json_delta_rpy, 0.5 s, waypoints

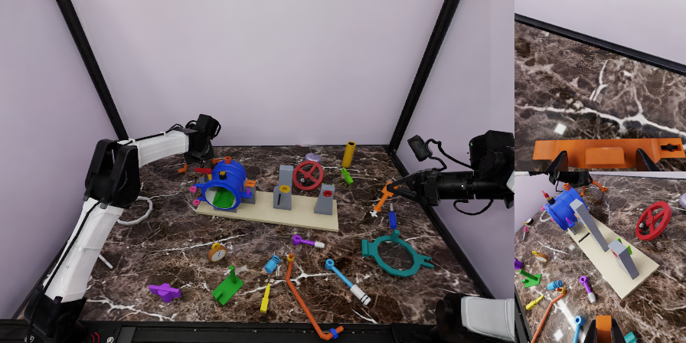R 261 -327 217, 45 76 -47, 67 -64 -38, 9. L 600 234 66, 67 32 -67, 41 -91 -2, 54. Camera -173 -25 634, 76 3 -65, 2 -100 -2

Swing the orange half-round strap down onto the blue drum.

{"right": {"position": {"x": 0.0, "y": 0.1, "z": 0.1}, "grip": 0.00}, "left": {"position": {"x": 8.6, "y": 0.1, "z": 8.2}, "rotation": {"roll": -1.3, "pitch": -1.4, "yaw": -0.9}}}
